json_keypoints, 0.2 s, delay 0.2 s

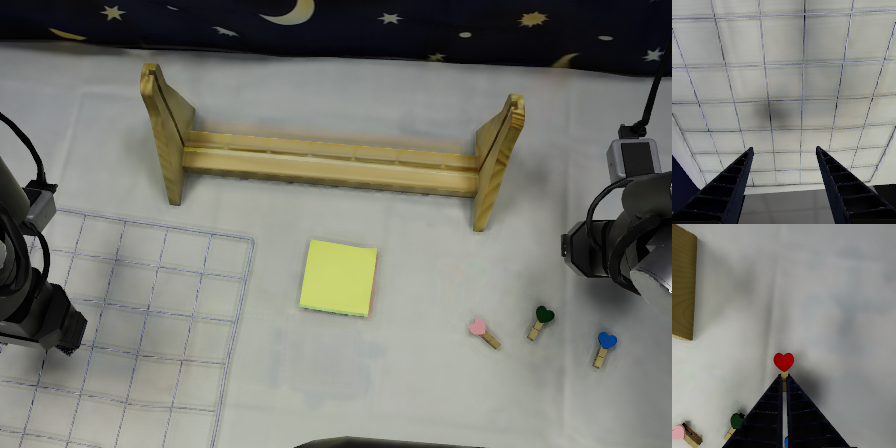R 413 -253 45, 35 3 -94, 10 -100 0, 6. L 263 320 89, -8 1 -100, -11 -99 0, 65. Camera 137 14 876, 33 2 -94, 7 -100 0
{"right": {"points": [371.4, -257.1, 157.9, 411.5, -240.0, 45.4, 414.1, -266.1, 45.4]}, "left": {"points": [273.4, 318.6, 208.8, 258.8, 277.6, 89.1, 268.0, 362.1, 89.2]}}

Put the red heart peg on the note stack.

{"right": {"points": [323.7, -198.4, 156.0, 361.3, -179.8, 43.0, 365.4, -201.7, 43.0]}, "left": {"points": [273.5, 318.6, 208.7, 258.8, 277.3, 89.1, 268.0, 362.5, 89.2]}}
